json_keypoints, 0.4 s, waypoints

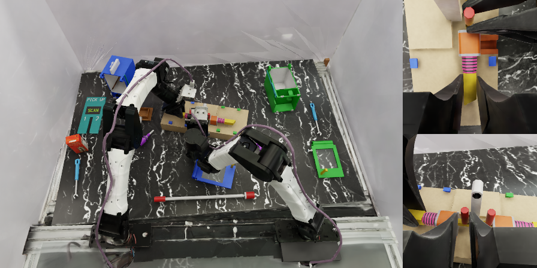R 420 33 94, 99 -11 -2, -11 -99 0, 16. L 444 104 77, -17 -66 -73, -97 23 2, 16. Camera -184 18 967, 51 1 -86, -2 -100 -3
{"right": {"points": [301.0, 46.6, 96.0, 422.3, 51.2, 93.7, 418.2, 15.0, 93.8]}, "left": {"points": [464.4, 182.4, 165.3, 427.0, 107.6, 77.5, 461.7, 99.4, 76.9]}}

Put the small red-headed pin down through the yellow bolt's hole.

{"right": {"points": [271.0, 48.9, 117.1, 392.1, 53.2, 113.8, 388.3, 18.4, 114.3]}, "left": {"points": [464.4, 182.4, 165.4, 434.6, 105.9, 77.3, 454.0, 101.3, 77.0]}}
